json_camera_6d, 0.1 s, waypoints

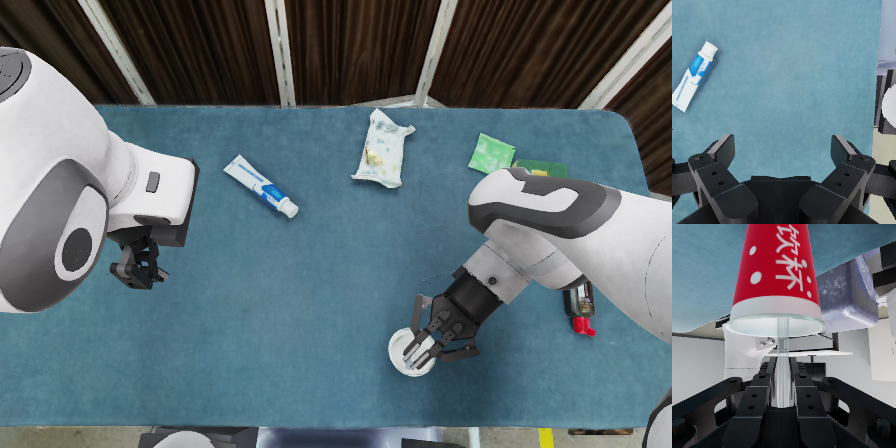R 129 211 695, -66 74 12, 70 67 -24, 11. L -228 25 582, 1 36 93, -7 93 -36, 85. Camera 872, 1 -36 -93
{"right": {"position": [0.129, 0.211, 0.695], "rotation": [0.264, 0.074, 0.962, 0.703, 0.668, -0.245], "gripper": 0.011}, "left": {"position": [-0.228, 0.025, 0.582], "rotation": [0.997, 0.060, -0.038, -0.070, 0.930, -0.360], "gripper": 0.085}}

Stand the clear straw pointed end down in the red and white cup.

{"right": {"position": [0.128, 0.211, 0.698], "rotation": [0.270, 0.071, 0.960, 0.713, 0.656, -0.248], "gripper": 0.011}, "left": {"position": [-0.228, 0.025, 0.582], "rotation": [0.997, 0.060, -0.038, -0.070, 0.930, -0.360], "gripper": 0.085}}
